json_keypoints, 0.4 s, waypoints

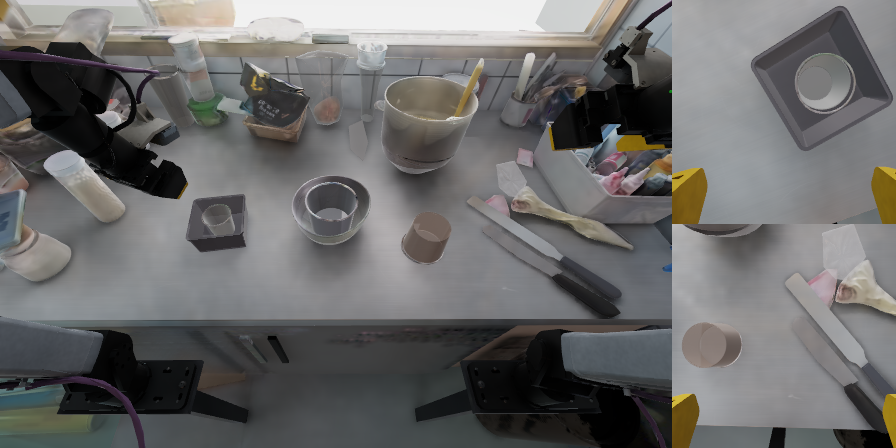R 269 -379 323, 47 1 -88, 2 -100 0, 93. L 304 326 198, 31 -11 -94, -36 -93 -1, 81. Camera -75 1 568, 61 -1 -79, 0 -100 1
{"right": {"points": [213.0, -380.2, 428.7, 268.1, -322.2, 322.9, 270.2, -435.2, 322.4]}, "left": {"points": [266.3, 339.7, 311.8, 285.1, 279.4, 197.9, 321.9, 373.3, 199.0]}}

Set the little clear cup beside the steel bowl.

{"left": {"points": [303.7, 305.8, 242.4, 299.8, 243.9, 128.2, 362.6, 321.4, 127.6]}}
